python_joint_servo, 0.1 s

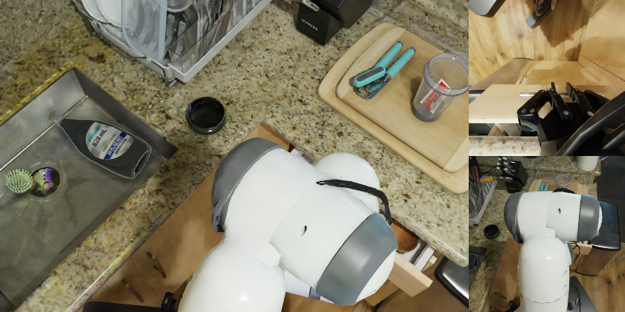R joints -27 29 -13 -152 -27 196 24, 368 -249 59, 20 -13 -97, 57 82 1, 34. Camera 1 -60 1199, 45 4 -89, 9 -100 0
arm.servo_j([-0.463, 0.506, -0.224, -2.651, -0.480, 3.416, 0.425])
arm.gripper.move(0.034)

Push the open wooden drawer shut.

arm.servo_j([-0.418, 0.578, -0.251, -2.542, -0.430, 3.468, 0.426])
